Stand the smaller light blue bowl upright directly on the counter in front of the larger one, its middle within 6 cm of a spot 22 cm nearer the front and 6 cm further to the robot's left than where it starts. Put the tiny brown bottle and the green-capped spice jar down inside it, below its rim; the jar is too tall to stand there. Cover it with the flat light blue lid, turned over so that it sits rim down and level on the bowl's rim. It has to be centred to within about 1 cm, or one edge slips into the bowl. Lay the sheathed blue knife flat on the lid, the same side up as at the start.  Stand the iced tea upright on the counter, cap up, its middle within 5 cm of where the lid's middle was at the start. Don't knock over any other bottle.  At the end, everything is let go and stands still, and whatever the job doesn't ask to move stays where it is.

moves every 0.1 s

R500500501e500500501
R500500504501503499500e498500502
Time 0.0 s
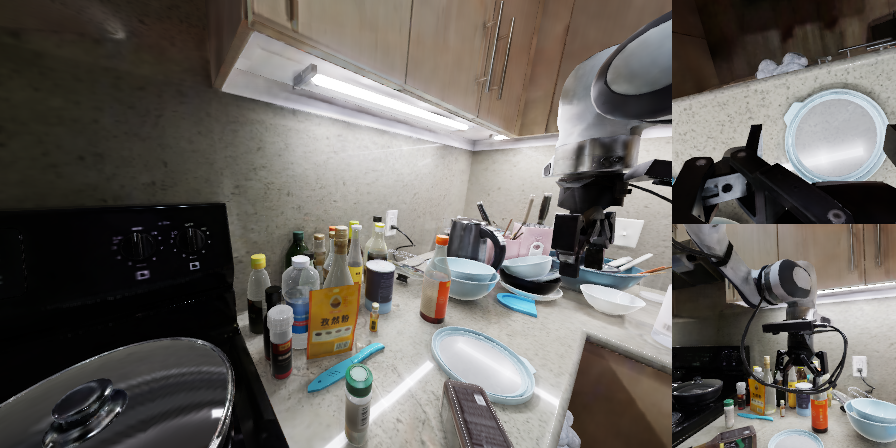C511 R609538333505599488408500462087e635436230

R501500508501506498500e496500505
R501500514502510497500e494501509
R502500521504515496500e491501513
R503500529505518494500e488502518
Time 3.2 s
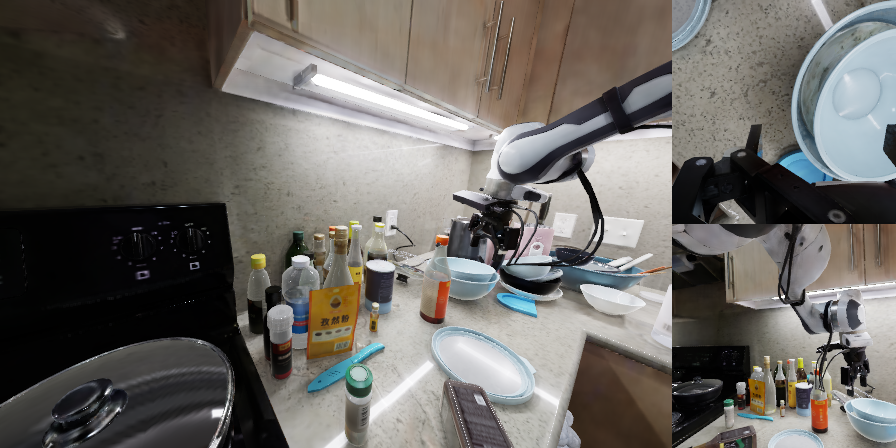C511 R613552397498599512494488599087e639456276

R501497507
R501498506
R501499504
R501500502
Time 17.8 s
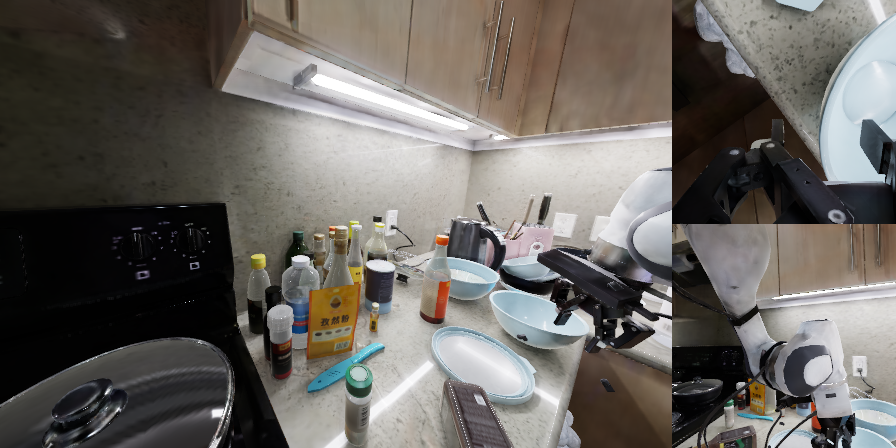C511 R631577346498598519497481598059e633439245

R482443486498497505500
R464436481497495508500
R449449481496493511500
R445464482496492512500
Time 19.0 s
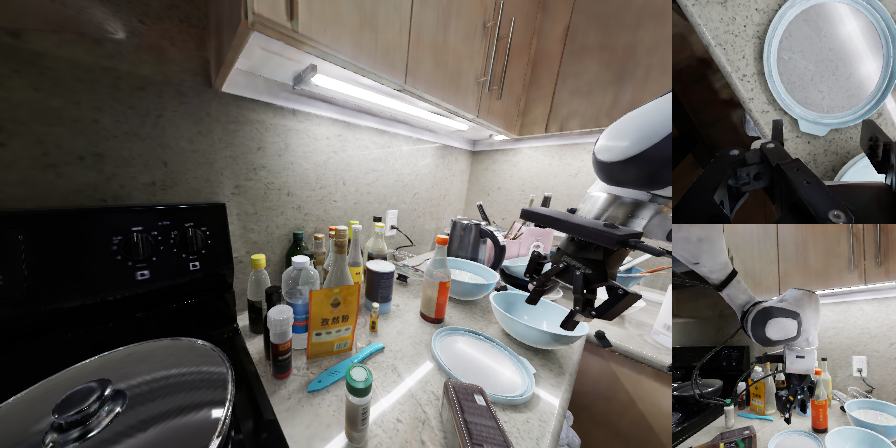C511 R599558335474596507491490599059e623437228

R447489494496493516500
R456491496497494514500
R455491496496494514500
R452490495496493515500
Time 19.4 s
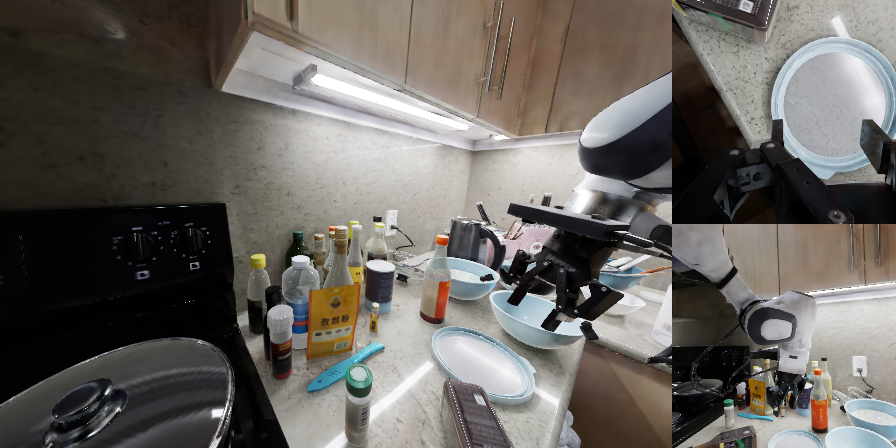C511 R589557333466594504489492599059e624437228

R446489494495493516500
R455490497497493514500
R453490497497493514500
R450490495496493515500
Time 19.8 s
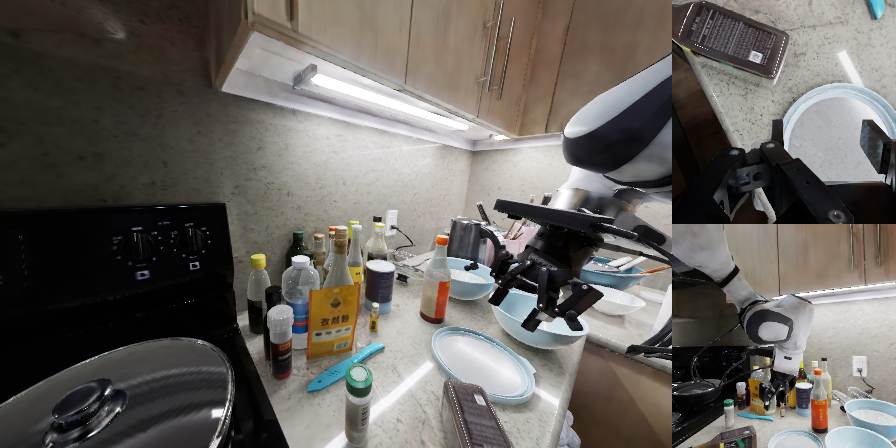C511 R577556331456590498485495599059e624437231

R444489494496493516500
R453490496497494514500
R452493495497494514500
R450496493496494515500
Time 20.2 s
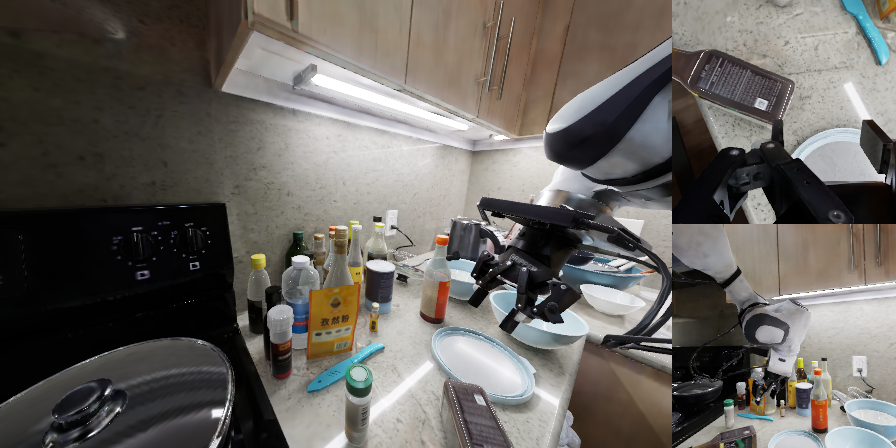C511 R565555328448585493482497598059e624438234

R445498491496494516500
R454498494497494514500
R454501493497494513500
R452504492498495514500
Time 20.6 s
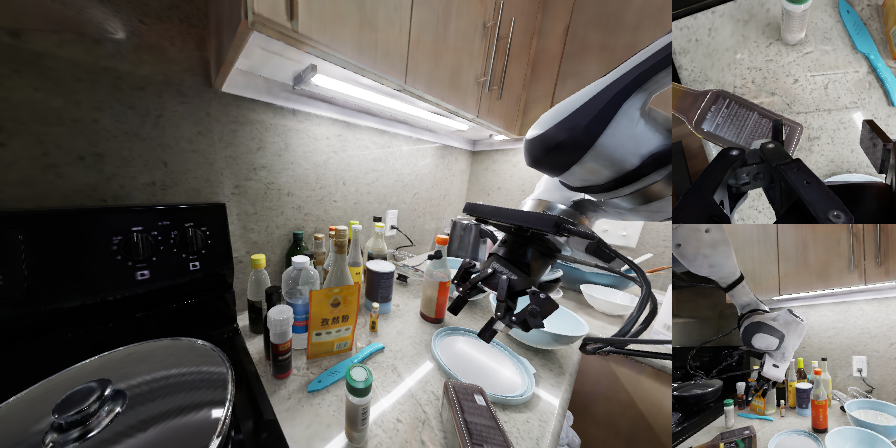C511 R554557325441580487478500598059e624438239

R447507490497495515500
R456505494498496513500
R457509496499496512500
R456512496500497512500
